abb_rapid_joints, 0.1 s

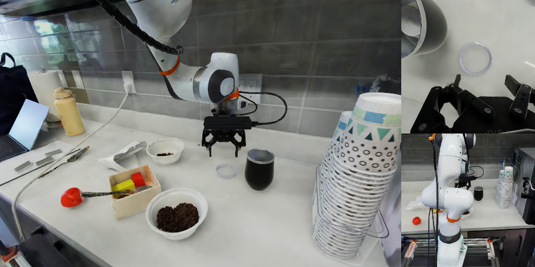R joints -10 28 5 -114 -4 142 -31, 610 -53 56, 0 0 -100, -46 89 1, 84. Camera 59 -323 425, 76 50 -41, 53 -85 -4
MoveAbsJ [-10.2,28.0,5.3,-113.6,-3.7,141.5,-31.3], vmax, fine, tool0;
g_MoveTo 83.6;

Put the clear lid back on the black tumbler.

MoveAbsJ [-10.3,30.6,5.2,-111.2,-4.6,142.3,-32.8], vmax, fine, tool0;
g_MoveTo 83.4;
